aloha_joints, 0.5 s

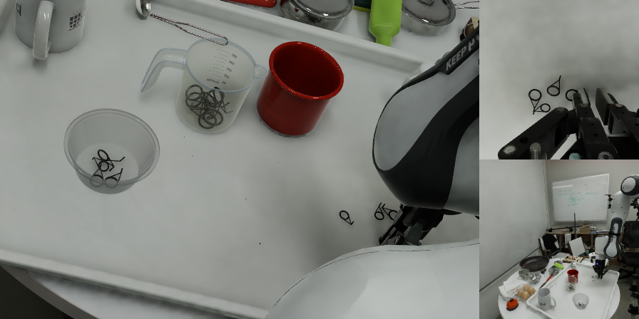R joints -24 32 4 -143 -25 175 -69, 417 -105 28, -1 1 -100, -97 26 1, 16. Camera -93 177 705, 64 -11 -76, 14 -95 26
[-0.411, 0.562, 0.070, -2.504, -0.434, 3.063, -1.210, 0.18]

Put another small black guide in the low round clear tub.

[-0.391, 0.574, 0.049, -2.498, -0.458, 3.077, -1.174, 0.00]
